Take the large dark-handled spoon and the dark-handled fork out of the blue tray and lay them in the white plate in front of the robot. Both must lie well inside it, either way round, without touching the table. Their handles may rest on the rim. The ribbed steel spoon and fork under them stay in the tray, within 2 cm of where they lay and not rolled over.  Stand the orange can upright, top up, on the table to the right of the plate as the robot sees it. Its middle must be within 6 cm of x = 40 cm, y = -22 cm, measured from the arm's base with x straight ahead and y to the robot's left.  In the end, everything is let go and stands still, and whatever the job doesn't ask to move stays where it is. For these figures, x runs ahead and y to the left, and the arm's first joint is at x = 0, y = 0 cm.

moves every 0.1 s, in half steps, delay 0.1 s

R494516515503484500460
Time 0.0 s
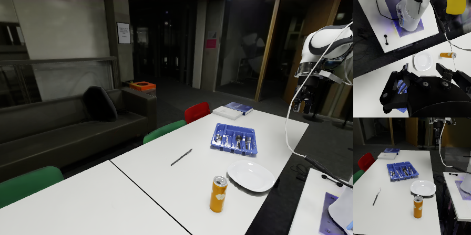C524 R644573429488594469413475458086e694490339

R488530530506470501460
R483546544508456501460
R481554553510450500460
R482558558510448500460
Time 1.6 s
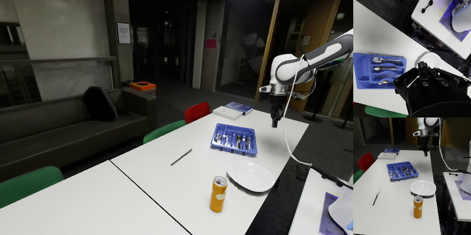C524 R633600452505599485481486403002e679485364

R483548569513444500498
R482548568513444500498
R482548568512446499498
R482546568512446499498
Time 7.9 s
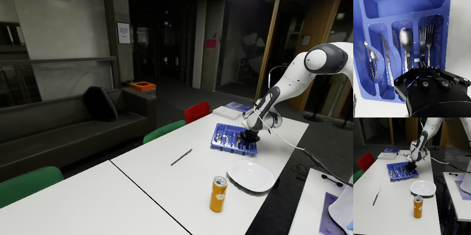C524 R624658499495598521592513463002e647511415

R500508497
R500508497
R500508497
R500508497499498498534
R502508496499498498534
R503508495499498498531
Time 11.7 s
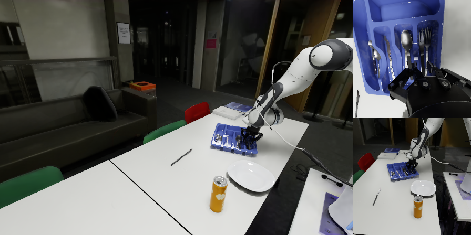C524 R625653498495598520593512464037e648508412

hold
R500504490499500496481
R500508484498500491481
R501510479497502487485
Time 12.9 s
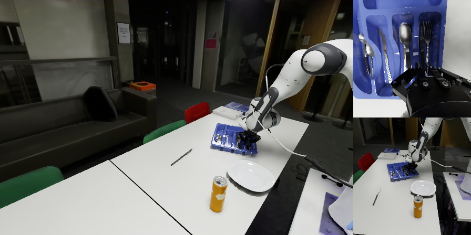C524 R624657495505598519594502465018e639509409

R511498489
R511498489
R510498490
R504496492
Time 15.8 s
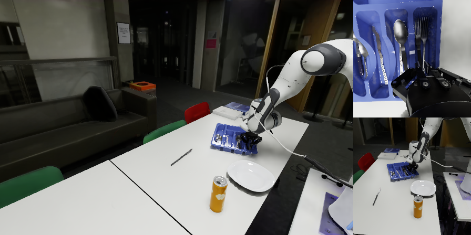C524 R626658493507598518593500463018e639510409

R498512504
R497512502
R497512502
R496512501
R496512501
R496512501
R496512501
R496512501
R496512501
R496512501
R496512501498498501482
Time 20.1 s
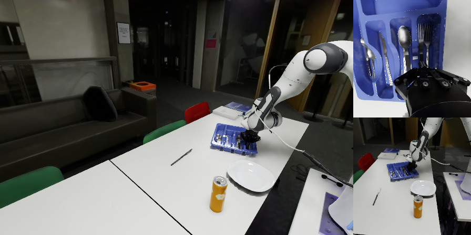C524 R624658497499598519593508463000e645510413

R496500511502500506500
R496504508
R497508505
R497506502
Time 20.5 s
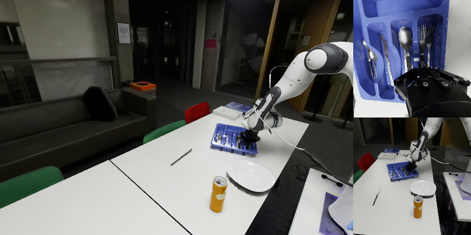C524 R624658498496598520592512463000e647511415

R497506500
R497506500
R497506500
R497506500
R497506500
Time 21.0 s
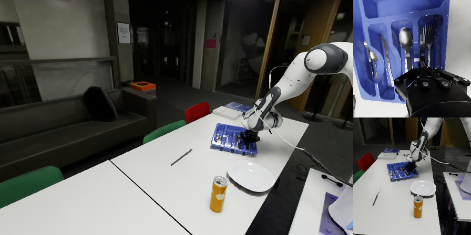C524 R624658499496598521592512463000e647511415

R499506498
R499506498
R499506498
R499506498
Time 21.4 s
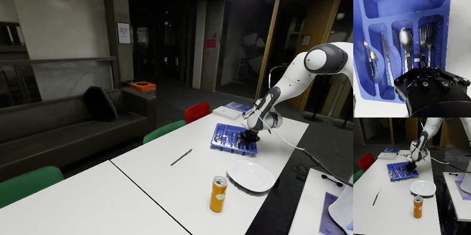C524 R624659499495598521592512463000e647511415

R499506498
R499506498
R499506498
R500506497500498500536
R500506497500498500536
R503506495497498500532
R514508492496500498523
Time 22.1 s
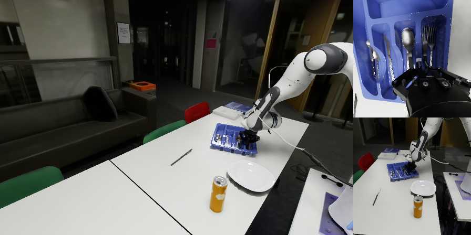C524 R622658500494597522592513464019e647511415

R517510489496500498513
R515506490
R511506489
R510506487
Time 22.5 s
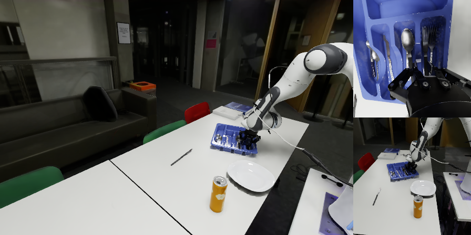C524 R623658500494597522593513464037e647511416

R510482487
R513458487
R512458486
R510458487
R509460488
R507460489
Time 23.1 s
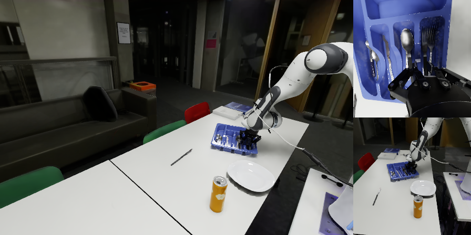C524 R624658500495598521593513464037e648511415

R507460489
R507460489
R507462492
R503466495
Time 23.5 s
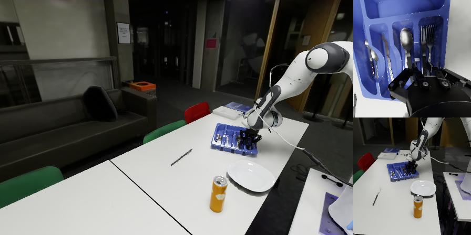C524 R624657499495598519593512464037e648510414

R500474497
R497486500
hold
R497506502
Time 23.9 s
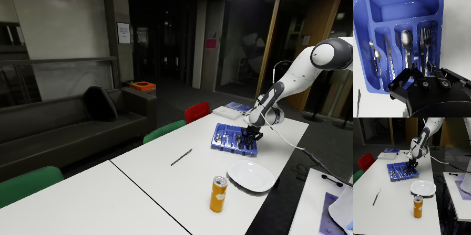C524 R625652498495598520592512464037e649507412

R498508504
R499508506
R499508506
R499508506
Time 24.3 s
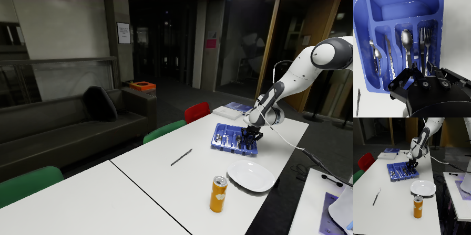C524 R625652497495598520593512464037e649507411

R499508506
R498506507
R498504507
R497502510
R497500510
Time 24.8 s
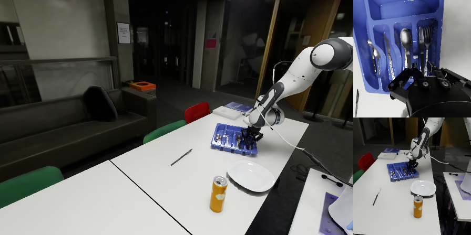C524 R625653497495598519593511464037e649507412

R497500510
R498500507
hold
hold
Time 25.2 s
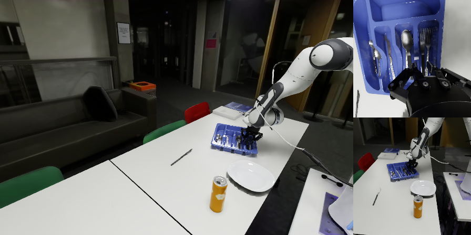C524 R625653498495598520593512465037e649507412

hold
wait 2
R501504489505506491481
R502506483509510483481
R499510476511510479485
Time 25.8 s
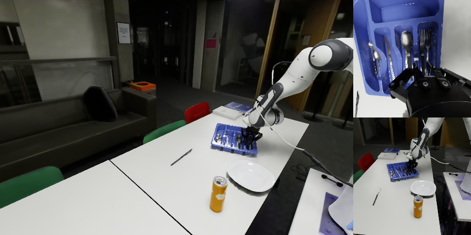C524 R625653499498598521592510463027e647508411

R495508474509508485500
R497508474509506485500
R510508477510508484500
R517508476511510481500
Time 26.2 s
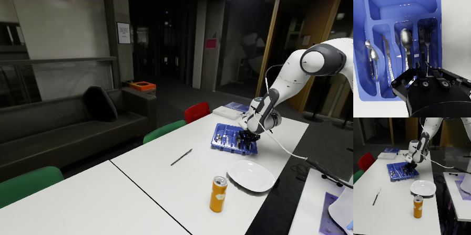C524 R623654497507596526592504460017e635509407

R512508473511510481500
R507508477507508487500
R506506482504504492500
R511504489
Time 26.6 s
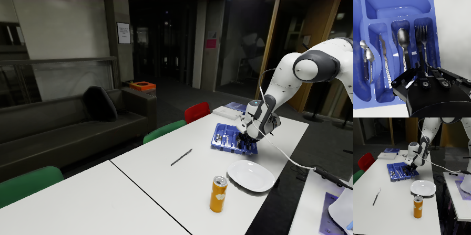C524 R623655494517594530590498457017e626512401

R518500494
R516498495
R512498493
R507500489
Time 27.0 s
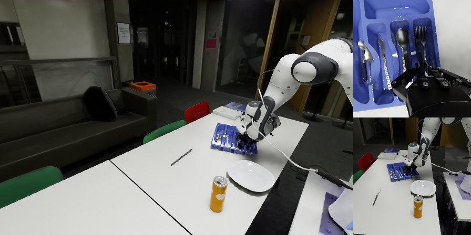C524 R625656494518593531590497456017e624512401

R504500489
R501498492
R499498496
R498496497
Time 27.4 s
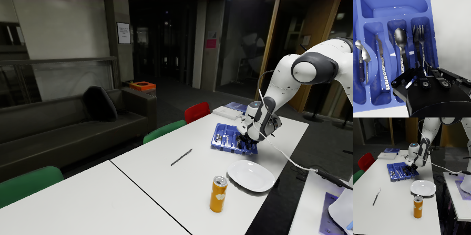C524 R626656493518593531590497456017e624512401

R496496498
R496496498
R498496497
hold
hold
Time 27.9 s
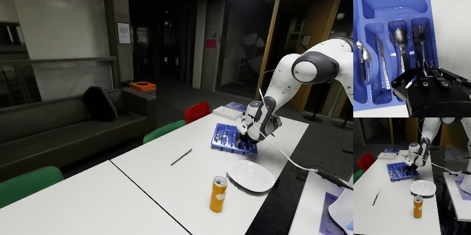C524 R625655493518593531590497456017e625512400

hold
hold
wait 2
R500508500
R501514502
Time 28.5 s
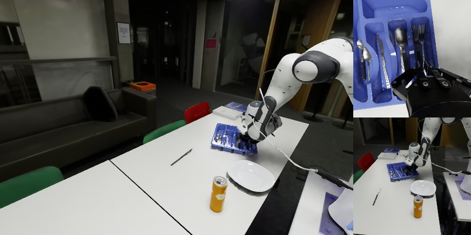C524 R625655493518593531590497456017e625512400

R501516502
R501520504
R502524506
R501524507
